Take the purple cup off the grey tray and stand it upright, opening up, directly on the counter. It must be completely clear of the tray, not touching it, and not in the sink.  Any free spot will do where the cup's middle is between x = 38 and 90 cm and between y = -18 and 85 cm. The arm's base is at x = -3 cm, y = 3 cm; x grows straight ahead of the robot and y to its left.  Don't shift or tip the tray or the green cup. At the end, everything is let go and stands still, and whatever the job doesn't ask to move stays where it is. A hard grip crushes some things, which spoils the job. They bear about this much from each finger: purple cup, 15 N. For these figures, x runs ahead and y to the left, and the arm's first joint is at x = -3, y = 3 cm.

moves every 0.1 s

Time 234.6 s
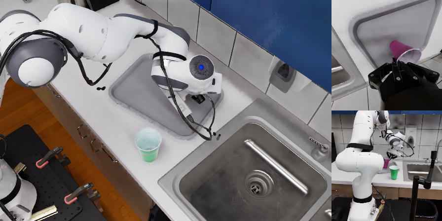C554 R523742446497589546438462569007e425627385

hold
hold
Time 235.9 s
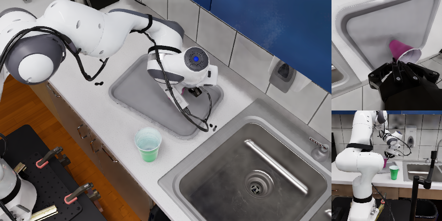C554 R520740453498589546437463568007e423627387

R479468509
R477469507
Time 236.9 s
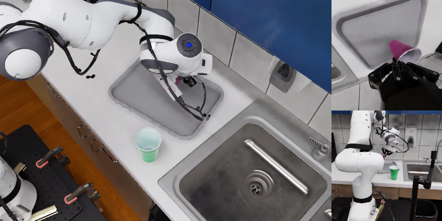C554 R515732456498589546438463569007e418622385

R495497498
R497499499
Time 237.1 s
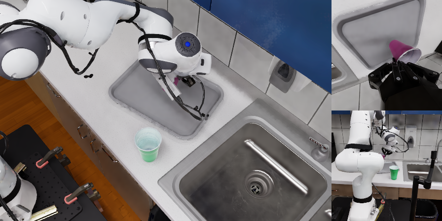C554 R514731456498589546438463569007e417621384

hold
R501502500
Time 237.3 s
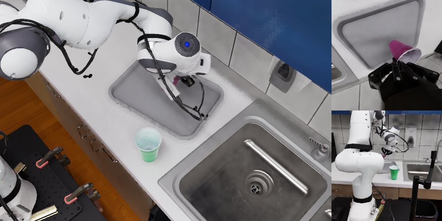C554 R514731456498589545438463569007e417621384

R502502501
R502501501
R502501501
R502501501
R502501501
R502501501
R502501501
R495501506
R489500512
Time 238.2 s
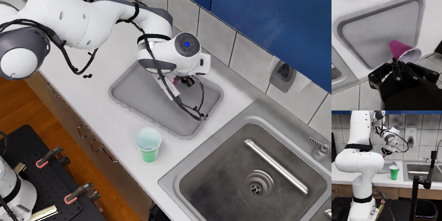C554 R514731456498589545438463569007e417621384

R477500520500500499500
R468499526
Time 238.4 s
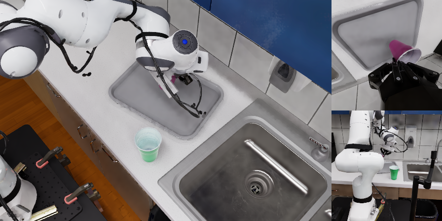C554 R511732459497589545438463569007e416621385

R470499522
R466497522500501498500
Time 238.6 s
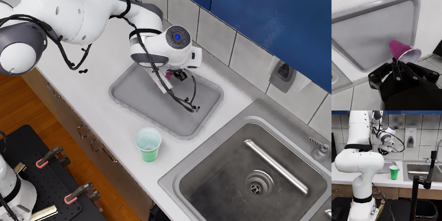C554 R506732464498589545437464569007e414620387

R464495521
R462494522500502498500
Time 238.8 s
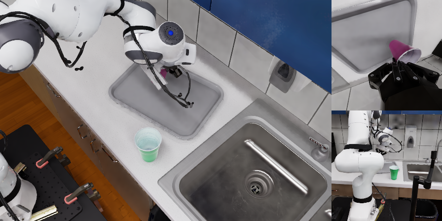C554 R502732468498589545437464569007e412619387

R459494524499501498500
R457494524
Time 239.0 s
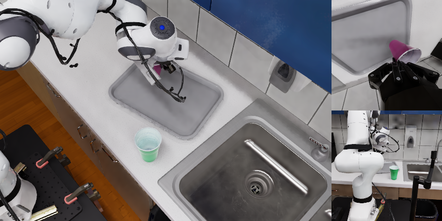C554 R496732472499590544437465569007e409618388

R458495523500501497500
R459495523500502497500
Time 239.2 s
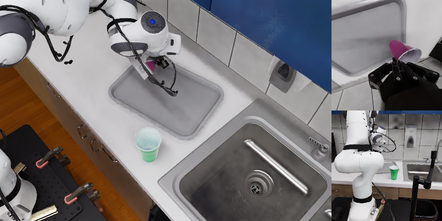C554 R490732477500590544436466569007e406617388

R459496522
R460496522
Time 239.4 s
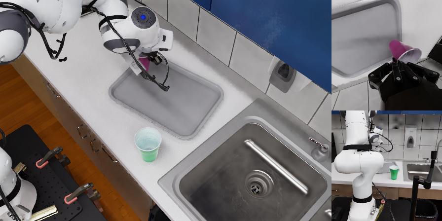C554 R484732481501590543436467570007e404617389

R460497522500501498500
R460498522
